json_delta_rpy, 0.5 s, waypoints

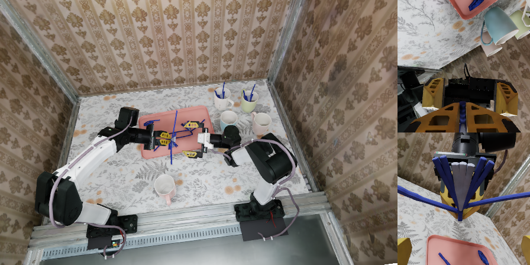R 265 -27 202, 13 99 8, 84 -16 53, 92. L 271 44 201, 10 -84 -53, 87 -18 45, 3. Camera -192 -49 961, 54 -4 -84, -10 -100 -2

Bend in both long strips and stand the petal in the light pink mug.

{"right": {"position": {"x": -0.3, "y": 22.4, "z": 9.3}, "rotation": {"roll": 0.5, "pitch": -1.5, "yaw": 1.1}, "grip": 1.00}, "left": {"position": {"x": -7.6, "y": 4.0, "z": 23.1}, "rotation": {"roll": -6.0, "pitch": -1.0, "yaw": 2.0}, "grip": 0.00}}
